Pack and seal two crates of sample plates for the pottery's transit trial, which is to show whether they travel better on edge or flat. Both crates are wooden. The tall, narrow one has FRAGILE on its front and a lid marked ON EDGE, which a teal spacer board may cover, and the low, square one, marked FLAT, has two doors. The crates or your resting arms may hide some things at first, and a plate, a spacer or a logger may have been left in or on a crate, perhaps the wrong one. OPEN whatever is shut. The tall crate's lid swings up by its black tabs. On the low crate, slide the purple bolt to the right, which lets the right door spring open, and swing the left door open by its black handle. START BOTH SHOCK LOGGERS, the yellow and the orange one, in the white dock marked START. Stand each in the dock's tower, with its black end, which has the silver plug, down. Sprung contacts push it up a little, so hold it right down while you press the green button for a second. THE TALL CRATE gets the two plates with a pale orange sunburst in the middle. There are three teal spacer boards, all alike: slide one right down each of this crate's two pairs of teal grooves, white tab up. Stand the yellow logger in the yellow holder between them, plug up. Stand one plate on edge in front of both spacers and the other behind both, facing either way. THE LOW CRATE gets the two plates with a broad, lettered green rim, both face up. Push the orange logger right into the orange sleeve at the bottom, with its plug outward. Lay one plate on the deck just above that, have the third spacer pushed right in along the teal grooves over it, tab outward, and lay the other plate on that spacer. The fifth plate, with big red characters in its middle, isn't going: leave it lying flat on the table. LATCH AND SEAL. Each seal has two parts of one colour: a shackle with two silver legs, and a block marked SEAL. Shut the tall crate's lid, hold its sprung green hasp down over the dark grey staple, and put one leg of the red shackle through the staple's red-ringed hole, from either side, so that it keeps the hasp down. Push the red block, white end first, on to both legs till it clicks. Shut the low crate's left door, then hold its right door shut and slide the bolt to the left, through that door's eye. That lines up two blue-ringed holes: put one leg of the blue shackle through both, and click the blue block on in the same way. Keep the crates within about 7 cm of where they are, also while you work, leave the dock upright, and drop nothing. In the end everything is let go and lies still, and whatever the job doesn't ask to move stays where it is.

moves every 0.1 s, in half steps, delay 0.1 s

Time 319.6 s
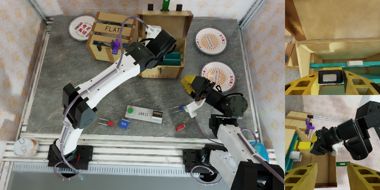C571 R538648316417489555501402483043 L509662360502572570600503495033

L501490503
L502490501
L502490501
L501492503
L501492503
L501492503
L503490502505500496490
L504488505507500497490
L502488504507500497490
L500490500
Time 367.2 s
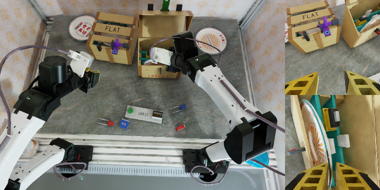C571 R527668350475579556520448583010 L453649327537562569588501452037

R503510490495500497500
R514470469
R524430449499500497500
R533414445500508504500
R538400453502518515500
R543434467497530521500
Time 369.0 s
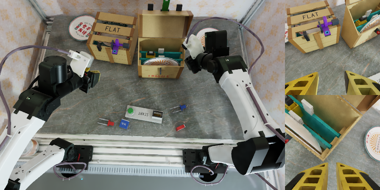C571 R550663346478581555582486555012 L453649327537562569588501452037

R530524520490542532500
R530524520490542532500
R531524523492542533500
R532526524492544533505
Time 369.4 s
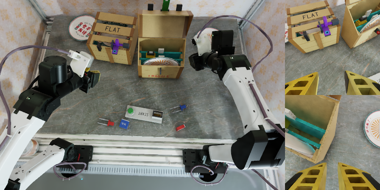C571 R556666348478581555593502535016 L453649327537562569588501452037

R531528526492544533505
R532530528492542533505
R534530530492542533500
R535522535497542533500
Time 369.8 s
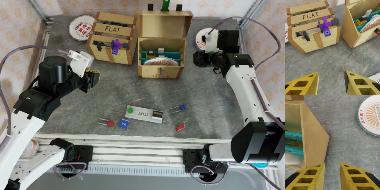C571 R562670352478580555598518513022 L453649327537562569588501452037

R536514541498542534500
R536510545499540532500
R538512549499540532500
R540512550499540532500
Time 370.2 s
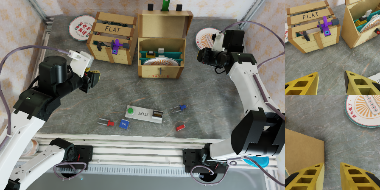C571 R569675356478580556594533490022 L453649327537562569588501452037

R542506554502540532500
R546506556504540533500
R549510555502540532500
R550516556501540533500
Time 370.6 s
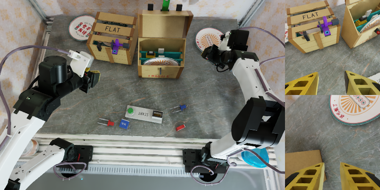C571 R576681360478579557583546468022 L453649327537562569588501452037

R553518555499540532500
R557520557499540532500
R559522557499538532500
R564526557499538532500
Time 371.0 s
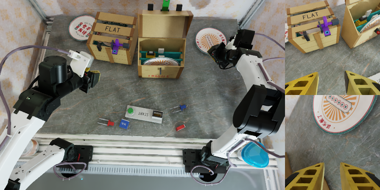C571 R586688367478579557563557447022 L453649327537562569588501452037

R563528554499536532500
R544516543500526523500
R538514534499522521500
R532512528497518517500
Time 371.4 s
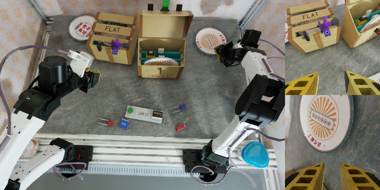C571 R595694371477578558546561436022 L453649327537562569588501452037

R533516527495516516500
R532522517493514515500
R519518507493510512500
R512516503494506510500
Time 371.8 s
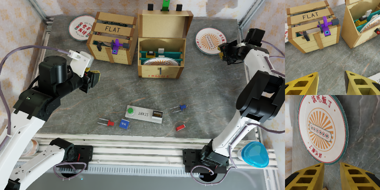C571 R600696375477577559535564431022 L453649327537562569588501452037

R510512506496504507500
R511512509499504506500
R514512508497504505500
R515512509
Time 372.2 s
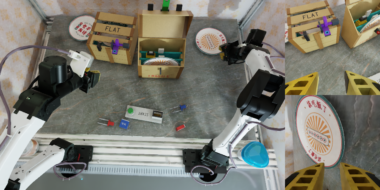C571 R602698376476577559531564429022 L453649327537562569588501452037

R516510512501504503500
R514510508
R509508505
R506506506
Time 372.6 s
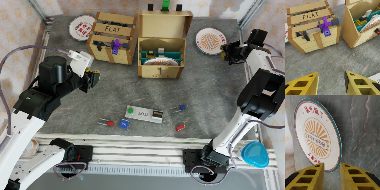C571 R604699377477577560528564428022 L453649327537562569588501452037

R503504507
R503502507
R503502507
R503504507
R503502507
R503500507
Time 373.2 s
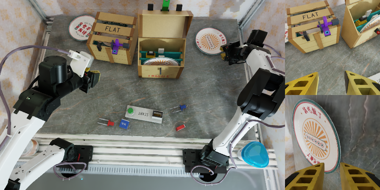C571 R604700377476577559527564428022 L453649327537562569588501452037

R502498504
R502496504
hold
hold
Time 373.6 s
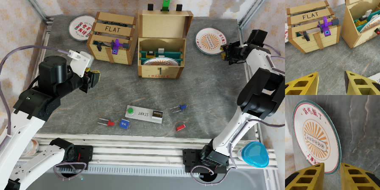C571 R605699377476577560527564428022 L453649327537562569588501452037

hold
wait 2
R490528505501496498500
R480548509504494498500
R478552510504494498500
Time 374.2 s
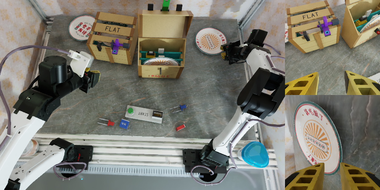C571 R605700378477576560528565429022 L453649327537562569588501452037

R474558501498496499500
R476556493
R475550492
R478536498494498499500
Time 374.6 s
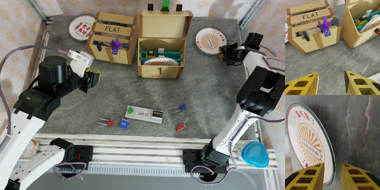C571 R605706379477575561529566430022 L453649327537562569588501452037

R480524507494500499500
R483512513495500497500
R485510514493502496500
R485502514496502500500
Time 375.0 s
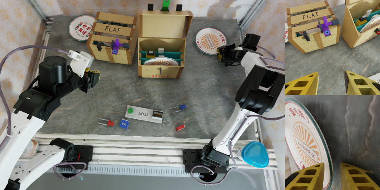C571 R604708381476575561529566431022 L453649327537562569588501452037

R487498513496502502500
R489500507495502501500
R487504502493502503500
R486504496493502503500
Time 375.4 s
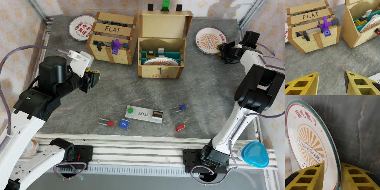C571 R604708384476575562530567432022 L453649327537562569588501452037

R486504496493502503500
R486504496493502503500
R486504496493502503500
R486504496495502501500
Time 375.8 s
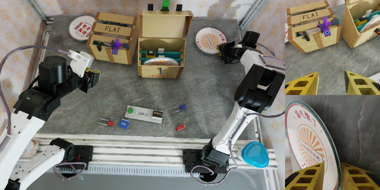C571 R604708384476575562529566431022 L453649327537562569588501452037

R488504497
R492502498
hold
R504500498
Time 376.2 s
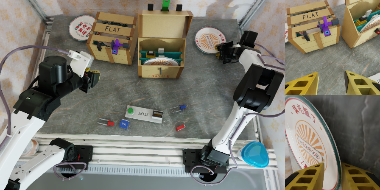C571 R602708383475576561528566430022 L453649327537562569588501452037

R507500497
R505500496
R504500498
R504500498
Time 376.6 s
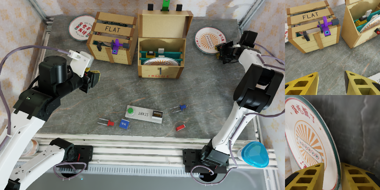C571 R602708383476576560528565430022 L453649327537562569588501452037

hold
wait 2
R507478500514500504500
R514458504529500506500
R510446503543498510490
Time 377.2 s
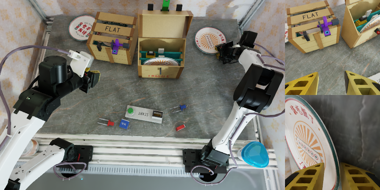C571 R602708383476575561528566430022 L453649327537562569588501452037

R510436503553496513490
R510434503552496515494
R510434506547494512500
R508436510538494507487
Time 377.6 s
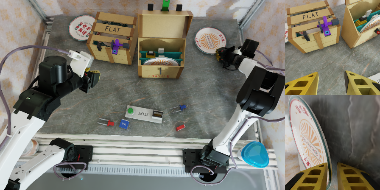C571 R603708380472565571523576440013 L453649327537562569588501452037

R504438512528494503487
R504446509521496501500
R504458505516498500500
R504458505516498500500
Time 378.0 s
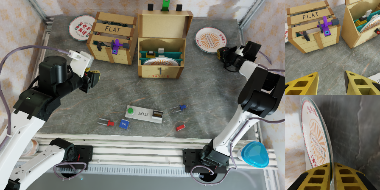C571 R603706381470558576522581446004 L453649327537562569588501452037

R504458505516498500497
R503440502511498502497
R502424504506498501497
R498432508504498500497
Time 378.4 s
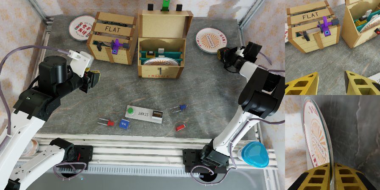C571 R603705380470558576520582446004 L453649327537562569588501452037

R494442517504496498497
R494452525505496496497
R497452528509496493497
R499454529511498493497
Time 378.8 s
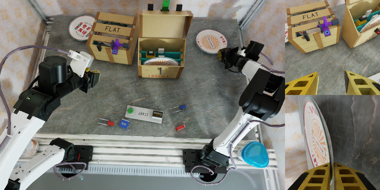C571 R603704378469561573518579442004 L453649327537562569588501452037

R501454529511498493497
R501454529511498493497
R504454528511498493497
R502454527513498494497
R501458526513498494497
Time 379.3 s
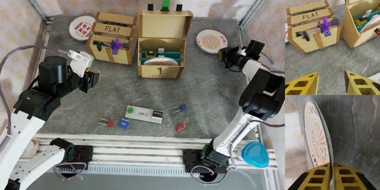C571 R603703379470561573518579442004 L453649327537562569588501452037

R498466520510496495497
R497472517509496496497
R498478511508498495497
R500486504507498497497
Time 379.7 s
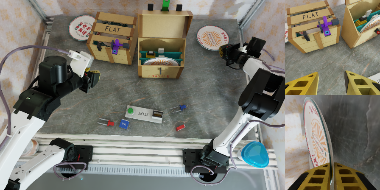C571 R603699381470559575520581444004 L453649327537562569588501452037

R501492503
hold
hold
hold
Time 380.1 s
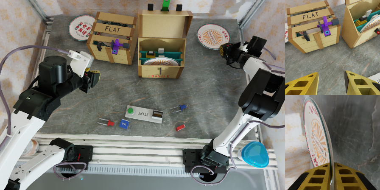C571 R603698382470558575520581445004 L453649327537562569588501452037

R488484481505494484497
R475470460504490470497
R468450432505488456497
R469436420507486450497
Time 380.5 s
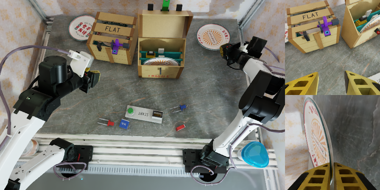C571 R602694379473559576528581448004 L453649327537562569588501452037

R474438412503486448497
R481450407499488448497
R483468404493490449497
R481484400487490452497
